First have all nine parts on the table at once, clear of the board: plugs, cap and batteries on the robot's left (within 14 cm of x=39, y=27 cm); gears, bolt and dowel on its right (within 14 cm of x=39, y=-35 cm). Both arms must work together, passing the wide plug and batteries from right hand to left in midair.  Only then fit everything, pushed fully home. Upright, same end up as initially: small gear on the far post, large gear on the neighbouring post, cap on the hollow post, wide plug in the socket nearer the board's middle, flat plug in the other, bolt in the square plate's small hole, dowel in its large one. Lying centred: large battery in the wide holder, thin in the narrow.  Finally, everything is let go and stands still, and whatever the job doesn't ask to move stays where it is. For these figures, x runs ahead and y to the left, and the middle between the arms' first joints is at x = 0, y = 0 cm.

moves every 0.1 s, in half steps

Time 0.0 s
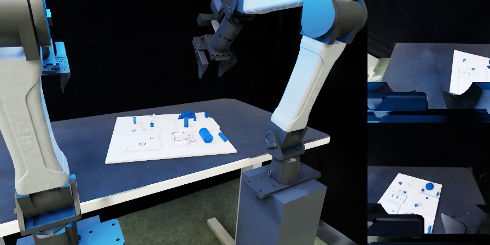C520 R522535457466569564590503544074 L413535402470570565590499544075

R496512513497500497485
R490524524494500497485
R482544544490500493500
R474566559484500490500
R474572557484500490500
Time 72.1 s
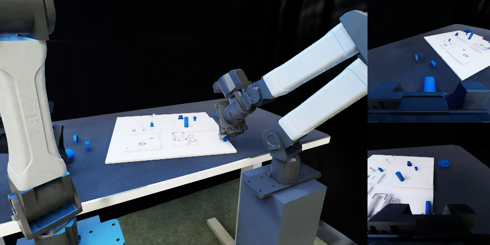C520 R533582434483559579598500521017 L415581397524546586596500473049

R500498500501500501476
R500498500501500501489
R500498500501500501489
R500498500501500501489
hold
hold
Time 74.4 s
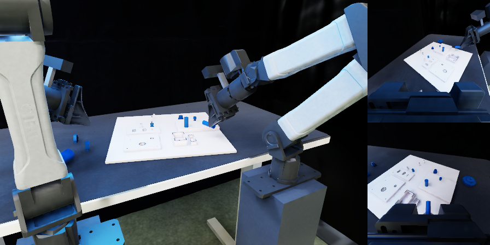C520 R521570434450560563579501562011 L432559412557541571576507436039

R450470504503456503490 L578500516492542486500
R458470508503464503490 L564502513490534487500
R453468507506460503490 L571498514492538489500
R449466506506456503490 L576498511490542487500
R456470507506462503490 L564502507489536486500
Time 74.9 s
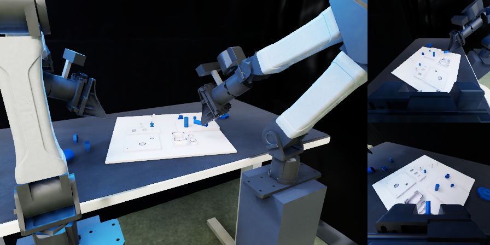C520 R515569434437560549563502578011 L442555420573539556559507419039

R455470508506460503490 L572500510489540486500
R452472506506456503490 L575500507486542486500
R459474507503464503490 L561502504486534489500
R456472504503460503490 L572500504487538487500
R455474503503456503490 L575498502484542487500
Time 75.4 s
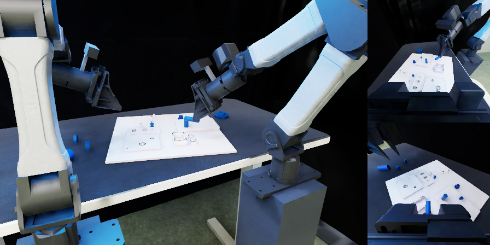C520 R508565435427558535544500590011 L453552427585538537538507408039

R463480500500464500490 L558502499486534489500
R465484496499460499490 L566504496486532489500
R463488491497456497490 L574504486482530487500
R456488490496448496490 L576504494483522489500
R455486489497444497490 L583508496484514490500
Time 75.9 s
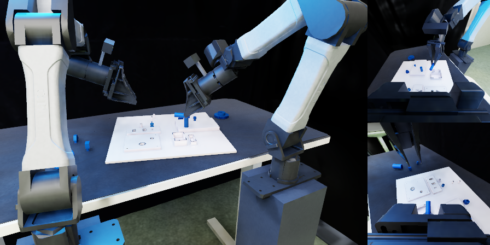C520 R501563436420557517520499598011 L465549433591536520519507402039

R456486484496442499490 L558512485483506491500
R458490480494442497490 L530512487484500493500
R453494476494450497490 L510510487487498493500
R452496472494460497490 L501510487489496494500
R452496469494468497490 L503510486489498494500
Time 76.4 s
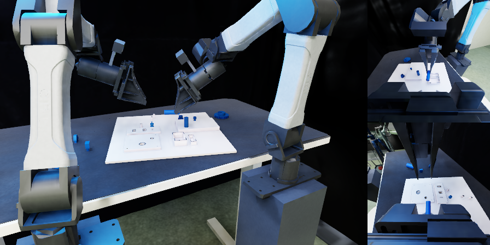C520 R493560437418557495492498600011 L471550433592536516516504401039

R459496473493474496490 L503510486490498496500
R465498482493484496490 L501508487493498496500
R472500486494490497490 L501504490494498497500
R475502483493494496490 L499498496
R473500487494496497490 L499492501
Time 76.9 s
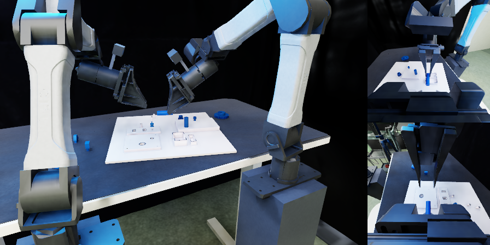C520 R488560434419557488484498599011 L471552431593535515517498401039

R470500490494496497490 L499492501
R469498494494498497490 L499492501
R472496500 L499494501
R477496503 L500494500
R483496506 L500494500
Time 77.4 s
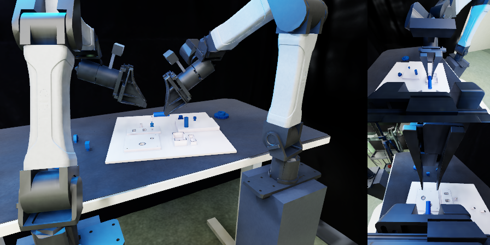C520 R486560432420558485482500598011 L471551431593535516517499402039

R483496506 L500496500
R483496506
R483496506
R487498504
R494502503
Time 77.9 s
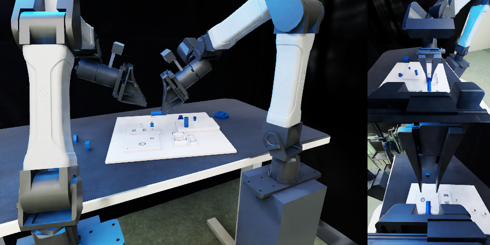C520 R483560433420557484482501598011 L471551431592534516517500402039

R500502503
R501504504
hold
hold
hold
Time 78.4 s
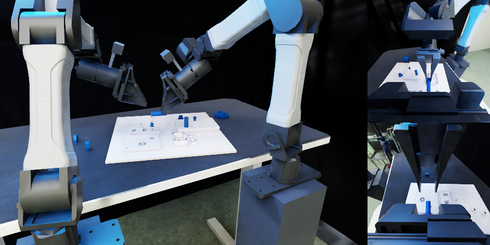C520 R483560433420558485482501598011 L471551431592534516517500402039

hold
hold
L508514503
L518526504
L527534507499502499500
L530530507
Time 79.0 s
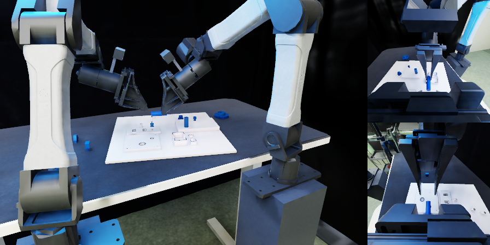C520 R483560433420558485483501598011 L472555431592534516518499402039

L531522511
L528522509
L518514507
L516514504
L517514503
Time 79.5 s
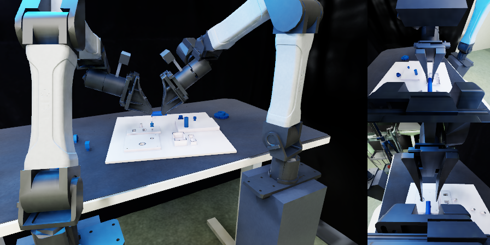C520 R483560433420558485483501598011 L475558433593534517518500402039

L520518500499502499500
L523516500
L520514503
L516510501
L513508501
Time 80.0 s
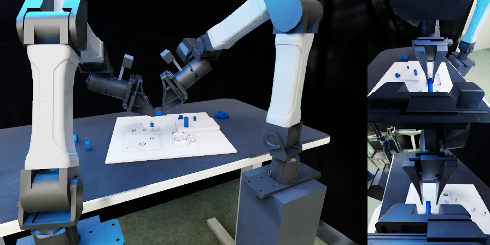C520 R483560433420558485483501598011 L477560433593534517517501402039

L511508497
L513508496
L511508494
L511508494
L510506496
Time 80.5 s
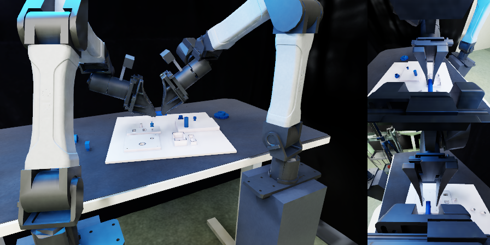C520 R483560433420558485483501598011 L478560433593533516517501401039

L506506497
L501504499
L499504499
L499504499
L499504499
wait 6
L500502500500500500461
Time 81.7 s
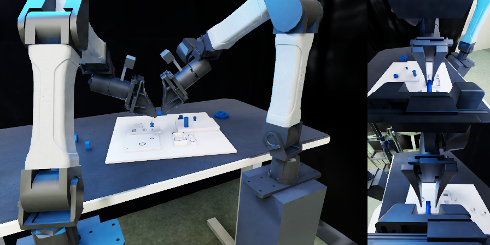C520 R483560433420558485483501598011 L479560433593533516517500401031

L499502501500500500461
L499502501500500500476
L499502501500500500489
L500502500500500500489
L500502500500500500489
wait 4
R501500499500500500528
R501498499500500500528
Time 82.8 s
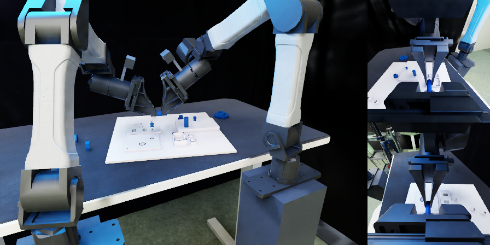C520 R483560433420558485483501598024 L479560433593533516517499401012

R501500499500500500525
hold
hold
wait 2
R523500503 L479498499
R542500506 L456496493
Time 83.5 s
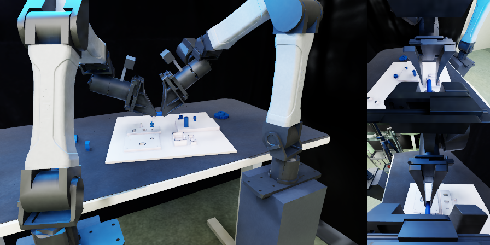C520 R484560433420558485482500598039 L478561432593534515516500401012

R555498513499506499500 L431496487499496499490
R561492518497512497500 L414496484497490500490
R554488511497510497500 L419492481499490499490
R537488511499516496500 L425496479499486499490
R524490518499520493500 L425500479499482499490
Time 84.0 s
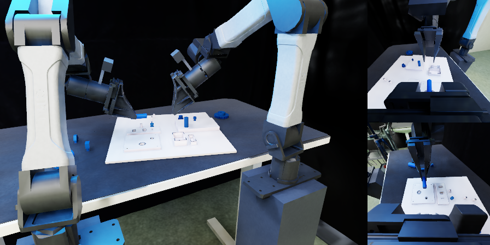C520 R492560438421560490490502599039 L461562431591534524525501403012

R520492528500528492500 L421504477497476497490
R517492528501526493500 L445500479499482499490
R516490538503530492500 L442490484504480501490
R513488547506534492500 L434478493510480504490
R513486555506538492500 L421478491510474504490
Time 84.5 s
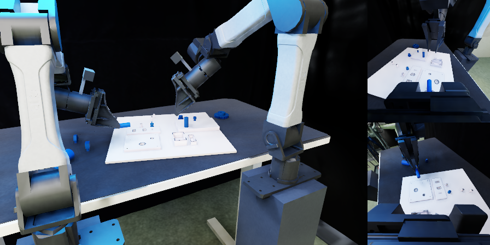C520 R494562440425566498502506600039 L448568426588534535538495408012

R508482551508532494500 L432474497510480504490
R507482555508532494500 L432478494510478504490
R507486558507536493500 L431480493508478506490
R508488562506538492500 L422484487508474506490
R507492552506532494500 L436478493507480504490
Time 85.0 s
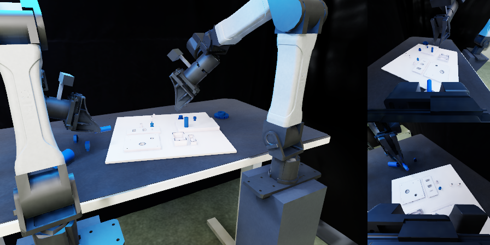C520 R495560447429569511519504598039 L434570423581534548553495415012

R507498552504532493500 L432478494508478506490
R508502551503536492500 L428480496508478506490
R508502559503538489500 L417484490506474506490
R506498548504532493500 L432482491506478506490
R507496550503532494500 L431484490506478506490
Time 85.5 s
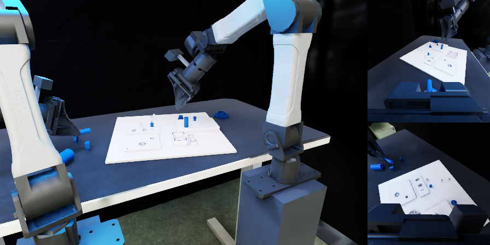C520 R497561453436574522535503594039 L419571421572534561566497425012

R508498548500534494500 L431488490504478504490
R507498555499538493500 L418490489503474506490
R506500542499530493500 L432488491503478506490
R508502542497534492500 L429496491501476504490
R513504544494538492500 L428502490501476504490
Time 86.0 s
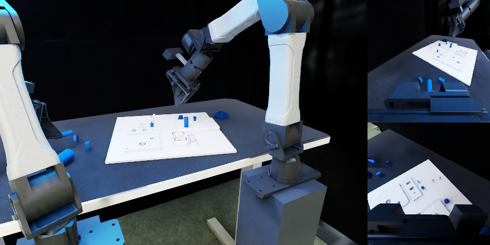C520 R496560460442576531549502587039 L407572418562534571576498435012

R515506544493538490500 L425504490501474504490
R520510548489544489500 L436530493503480506490
R524512547486548486500 L456550499503488508490
R524512538489540489500 L476550504501496507490
R527512538487544487500 L489552503497498500490
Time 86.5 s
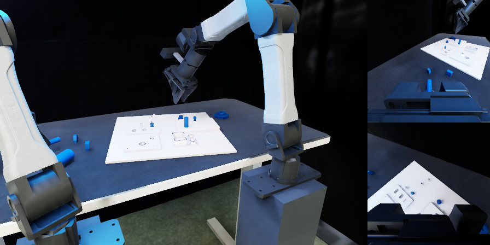C520 R496560469453579538565502576039 L398578417554533577581502442012

R531514540486546486500 L494544500494498497490
R528512537487542487500 L496534499
R531516531487544487500 L499522499
R534518523486546486500 L497514500
R528522520489536489500 L497510500
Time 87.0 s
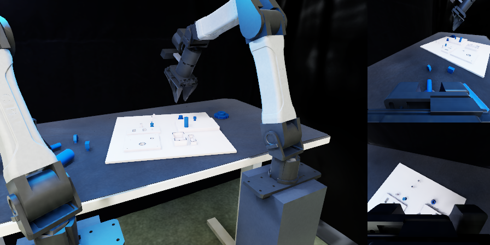C520 R497561475466584542580502560039 L398582417554533577581501442012

R527526516493526490500 L496508499
R525528509496518493500 L497508497
R523528511497514494500 L499510499
R521530513496512496500 L499508499
R520534514496510496500 L499506499
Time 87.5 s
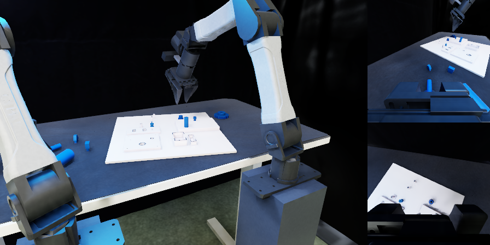C520 R498563476470585542583501556039 L398583417555533577582500442012

R518532513497510497500 L499504499
R516524510499508499500
R514518509500508497500
R514518509500508497500
R514518509500508497500
R514518509500508497500
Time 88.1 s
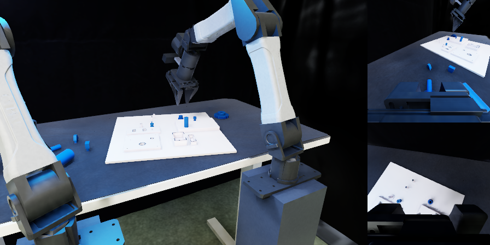C520 R499565477471586542583501555039 L398584417554534577582499443012

R513518507499508499500
R510516504499506499500
R506512503
R501504501
hold
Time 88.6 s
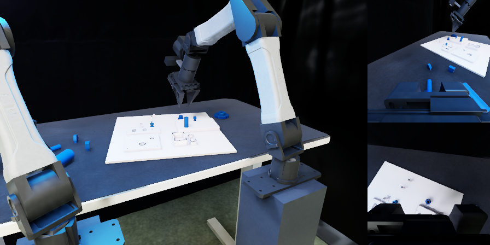C520 R500567477473586543585501552039 L398584417554534577582499443012

hold
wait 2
R494514506 L500498500500500500520
R490528513 L500500500500500500520
R489542517 L499498499500500500518
R489544517 L500498500
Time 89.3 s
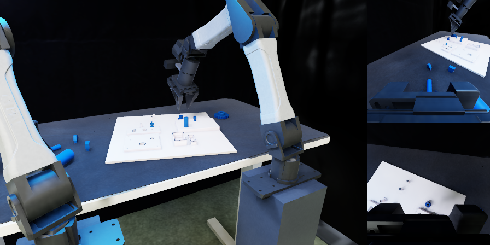C520 R499571479473587542585501552039 L398584417554534577582499443031

R490536516
R490526516
R491520514
R491516511
R493516510
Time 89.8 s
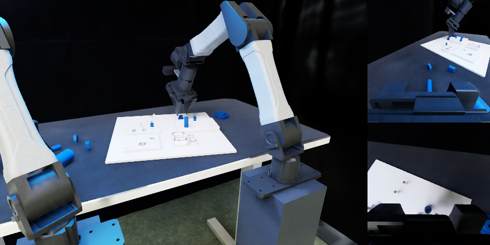C520 R498577481473587542585501552039 L398584417554534577582499443031

R494516508
R494516508
R496512507500502500500
R497508506
R499504504
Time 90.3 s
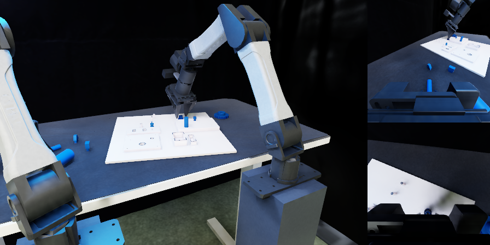C520 R497580482474587542586501552039 L398584417554534577582499443031

R499498504
R497496506
R497494506
R497496506
R496494504
R496494504
R496492504
R496492504
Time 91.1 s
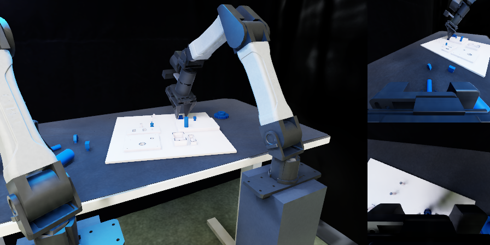C520 R497580482474587542586501551039 L398584417554534577582499443031

R497494503
R499496501
hold
hold
R500500500500498500461
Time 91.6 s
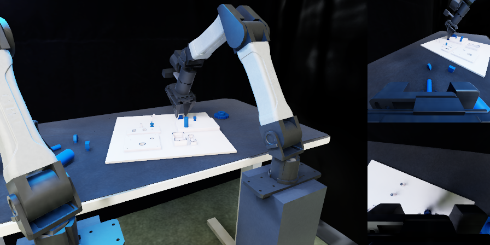C520 R497580483474586543586501551032 L398584417554534577582499443031

R500500500500498500461
R500500500500498500476
R500500500500498500488
R500500500500498500488
R500500500500498500488
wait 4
R499480499 L494476494
R499460499 L492454489
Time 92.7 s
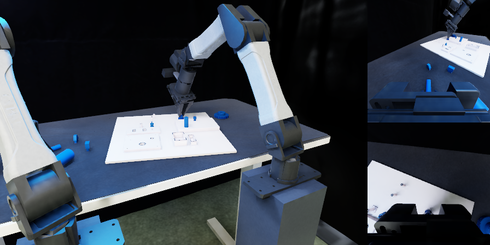C520 R497578484473586543586501551012 L398583416555534576582497442031

R501420496 L494418492500498503506
R506392492 L496384493501496507506
R530406482497504497490 L521398513497492511500
R554432472494510497490 L545430531490486513500
R578458459493514496490 L566472544483482511500
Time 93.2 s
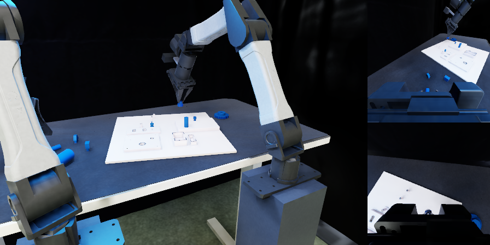C520 R498565486473585546587501550012 L402568417551539577583500445038

R569472462493512496490 L558502538483482506500
R574484461493514496490 L542506542484476507500
R575492462494516497490 L534498545486472511500
R588498461496518499490 L542488551487470516500
R572492470499516499490 L537482545494476514500
